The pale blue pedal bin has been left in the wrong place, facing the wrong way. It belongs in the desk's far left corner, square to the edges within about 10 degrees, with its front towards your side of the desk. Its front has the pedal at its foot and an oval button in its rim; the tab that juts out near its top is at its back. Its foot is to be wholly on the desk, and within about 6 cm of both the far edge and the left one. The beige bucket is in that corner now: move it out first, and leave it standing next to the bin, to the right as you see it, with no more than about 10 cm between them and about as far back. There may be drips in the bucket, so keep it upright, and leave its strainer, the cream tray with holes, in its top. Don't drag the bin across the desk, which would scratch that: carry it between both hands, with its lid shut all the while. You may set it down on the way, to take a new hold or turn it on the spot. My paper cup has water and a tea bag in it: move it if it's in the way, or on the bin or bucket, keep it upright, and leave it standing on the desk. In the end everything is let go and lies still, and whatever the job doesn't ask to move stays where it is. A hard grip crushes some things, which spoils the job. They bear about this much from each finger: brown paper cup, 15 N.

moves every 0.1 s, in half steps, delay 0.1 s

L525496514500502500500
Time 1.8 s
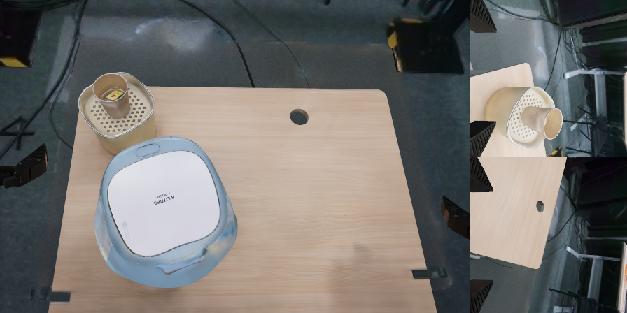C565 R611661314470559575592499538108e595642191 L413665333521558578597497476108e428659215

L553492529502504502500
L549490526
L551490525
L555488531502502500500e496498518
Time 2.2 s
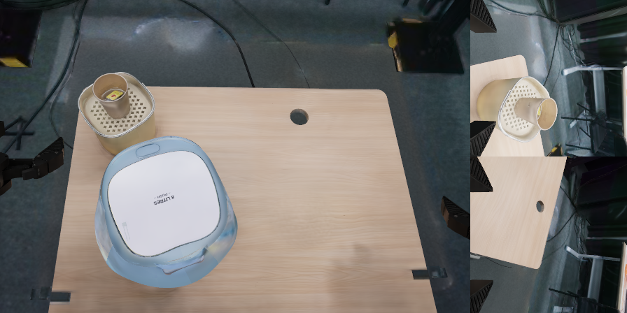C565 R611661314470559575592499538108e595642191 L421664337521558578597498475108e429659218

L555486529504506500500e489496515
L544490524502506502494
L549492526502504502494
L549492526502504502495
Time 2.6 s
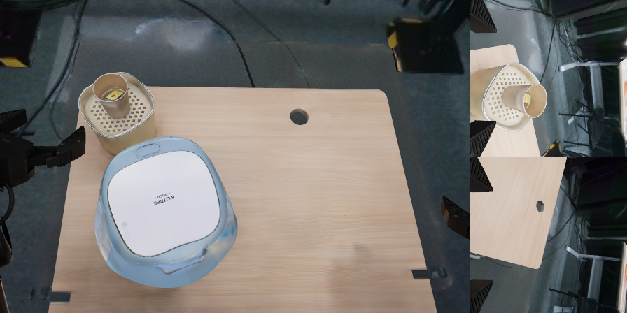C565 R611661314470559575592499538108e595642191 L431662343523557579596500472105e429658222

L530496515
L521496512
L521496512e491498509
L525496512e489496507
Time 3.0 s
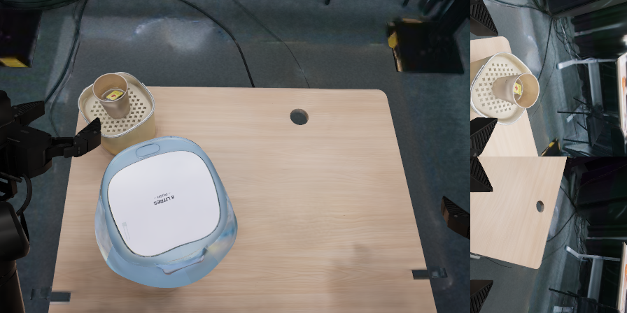C565 R611661314470559575592499538108e595642191 L437661346524557579596499471102e430658224

L517494510
L517494508502502500500
L515496509
L513500507
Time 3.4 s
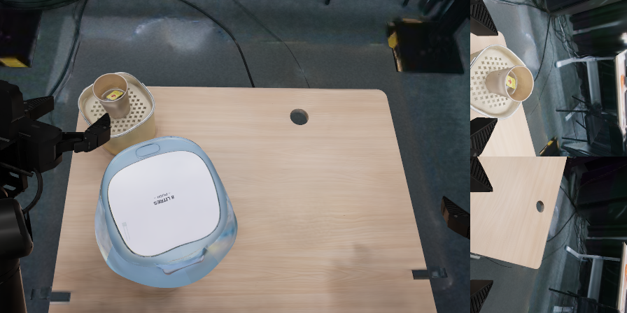C565 R611661314470559575592499538108e595642191 L440661348524556579596500471102e429658226

L513498507e488498505
L513498507e486496503
L504496504
L504496502
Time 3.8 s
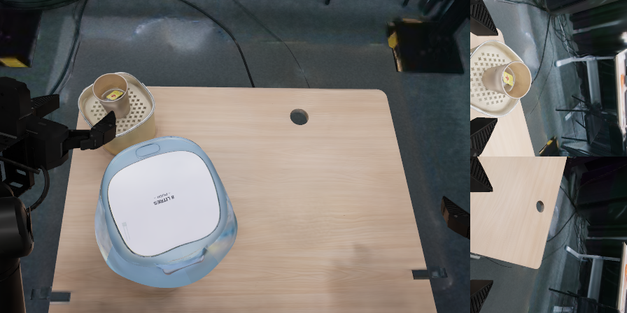C565 R611661314470559575592499538108e595642191 L442661349524556579596500471102e428657227

hold
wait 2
L508514519502502500495
L514532539502502500495
L518546542498500500495
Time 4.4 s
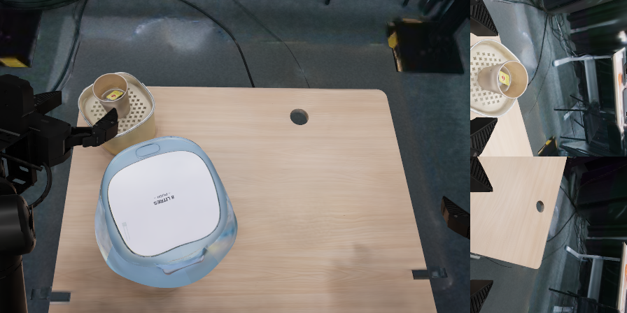C565 R611661314470559575592499538108e595642191 L443663353525555580595501470099e429657228

L516540539498500500494
L513532535498500500494e490494517
L511526527498500500495e481494514
L504520522500500500494
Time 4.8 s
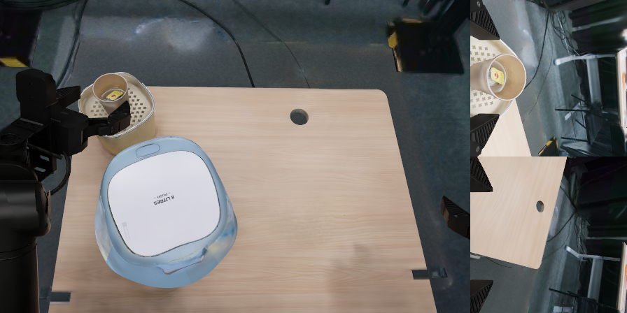C565 R611661314470559575592499538108e595642191 L445669360524556579595500470093e430657231

L508516517500500500495
L505516514
L505510512e480494506
L503510510e476494504
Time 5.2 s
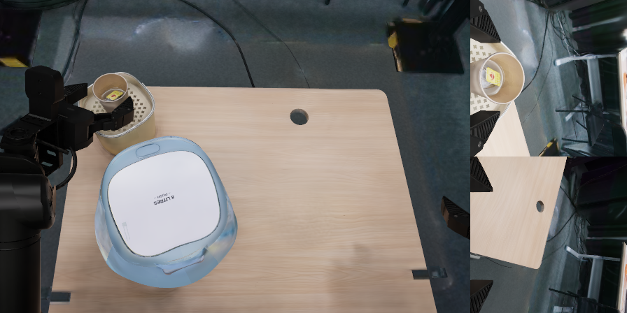C565 R611661314470559575592499538108e595642191 L447672363525556579595500470088e429656233

L499510510
L505510510
L505510510
L503506506e482496504
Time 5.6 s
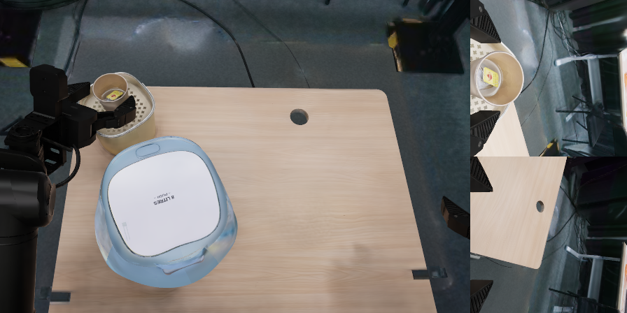C565 R611661314470559575592499538108e595642191 L447674364524556579595501470088e426655233

L502504502500500500495e482496500
L496502500500500500495
L502502500500502500494
L500502500500500500494
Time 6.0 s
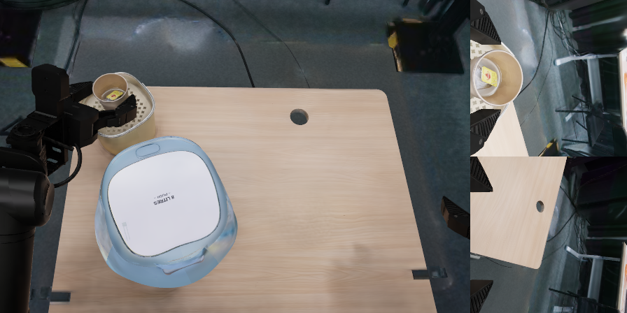C565 R611661314470559575592499538108e595642191 L447674365525556579595500470084e425655234

L498502500500500500494
L500502500500500500494
L500502500500500500494
L500502500500500500494
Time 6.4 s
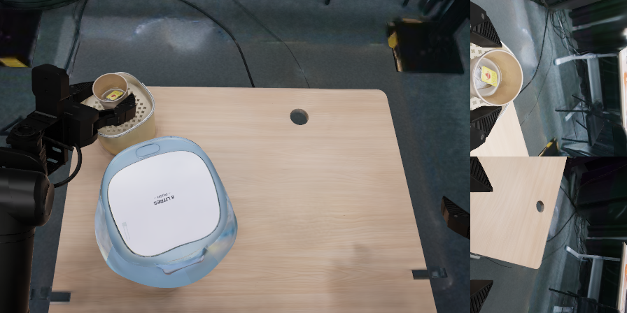C565 R611661314470559575592499538108e595642191 L447674365525556579595500470077e425655234

L500502500500500500494
L500500500500500500494
L500500500500500500494
L500500500500500500494
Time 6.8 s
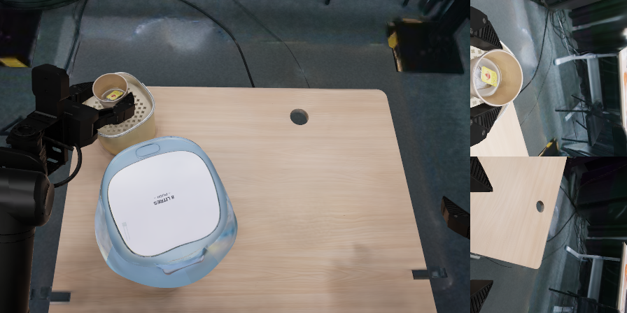C565 R611661314470559575592499538108e595642191 L447674365525556579595500470070e425655234

L500500498500500500494
L500500498500500500494
L500500500500500500494
L500500500500500500494
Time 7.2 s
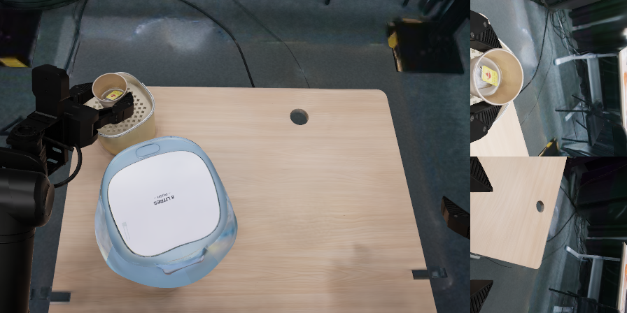C565 R611661314470559575592499538108e595642191 L447674365525556579595500470065e425655234

L500500500500500500495
L500500500500500500495
L500500500500500500507
hold
hold
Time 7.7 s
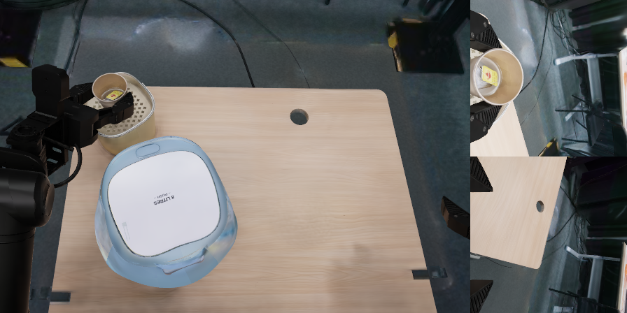C565 R611661314470559575592499538108e595642191 L447674365525556579595500470065e425655234

hold
L498472498
L498444496
L487426473502508500500
L477428448504516500500
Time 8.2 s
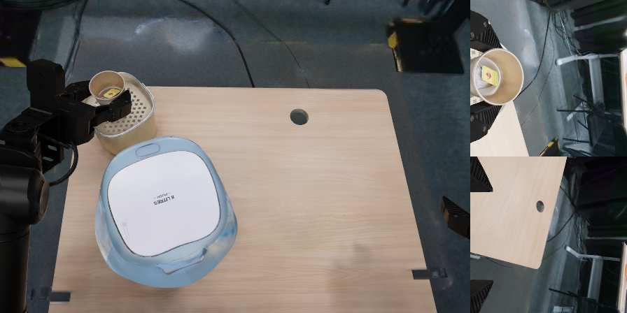C565 R611661314470559575592499538108e595642191 L447666362527556578594499467065e421654233

L466462435502518502500
L470490433502518500500
L470504433500516500500
L478504458500508502500
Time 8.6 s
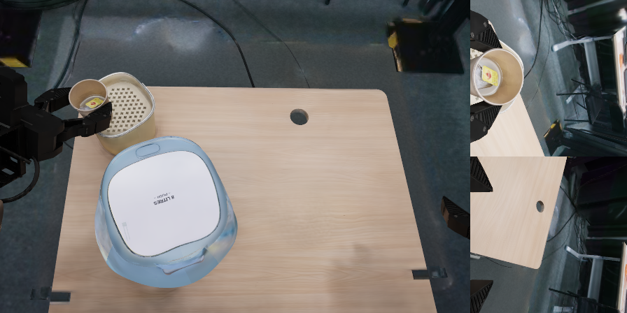C565 R611661314470559575592499538108e595642191 L441662348537556574590500455065e411652226

L480500460500510502500
L479500444500516500500
L466504433500516500500
L480504456500510500500
